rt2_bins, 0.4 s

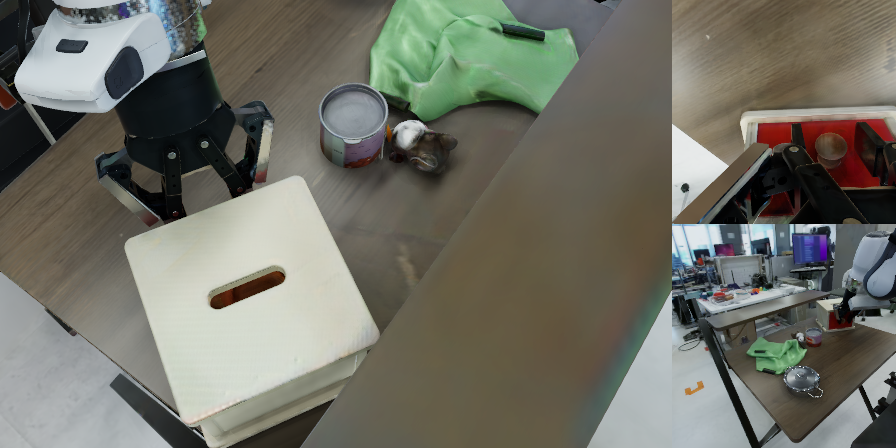R 677 -99 57, 34 -15 -93, 42 91 0, 42. Camera 923 -218 562, -30 33 -89, 74 68 0

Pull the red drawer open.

0 128 128 128 128 128 128 133
